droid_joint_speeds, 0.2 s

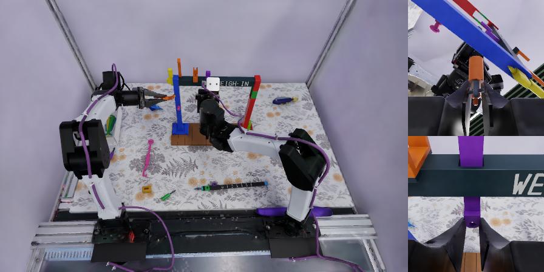R joints 49 106 72 34 51 1, 431 -4 263, 100 -2 1, -2 -100 -1, 18. L joints 4 108 84 -24 73 -82, 417 161 262, 25 -95 -21, 63 0 77, 12. Camera -199 42 899, 57 -4 -82, -3 -100 2

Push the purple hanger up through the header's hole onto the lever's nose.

[0.01, -0.03, 0.05, -0.08, 0.01, 0.00, 1.00, 0.00, 0.00, 0.00, 0.00, 0.00, 0.00, 1.00]
